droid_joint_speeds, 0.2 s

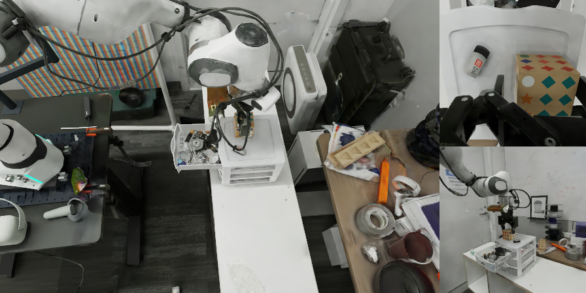R joints 19 32 -20 -92 11 122 -4, 687 31 516, 0 0 -100, -1 100 0, 79. Camera 593 -421 1263, 3 45 -89, 100 -6 0

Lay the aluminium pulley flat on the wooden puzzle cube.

[0.00, 0.00, 0.00, 0.00, 0.00, 0.00, 0.02, 0.10]
